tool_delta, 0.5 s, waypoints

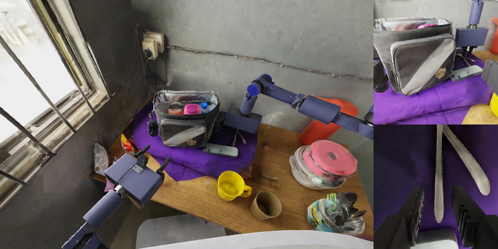R 263 665 511, 0 100 0, 92 0 -39, 23. L -97 480 281, 53 13 84, 84 0 -54, 82. Base. Head -8 50. Camera 769, 0 76 65, 100 -1 0

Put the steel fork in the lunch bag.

R506501521500500499499 L500500500500500500500 B500500500 E500500
